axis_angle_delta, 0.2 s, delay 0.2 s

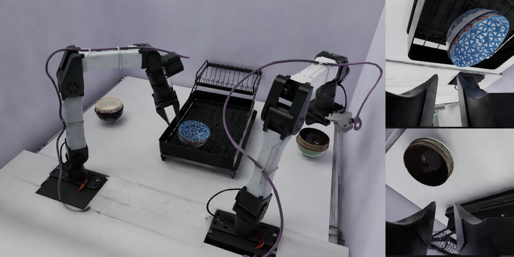R 378 -438 200, 14 -13 -98, -77 61 -19, 29. L 231 29 182, 10 -26 -96, 50 -82 27, 30. Camera -584 -359 820, 75 29 -60, 36 -93 0

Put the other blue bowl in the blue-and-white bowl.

right gripper: 3.0
left position: 1.8 2.5 6.5; rotation: -0.63 -0.77 0.09 4.3; gripper: 3.0
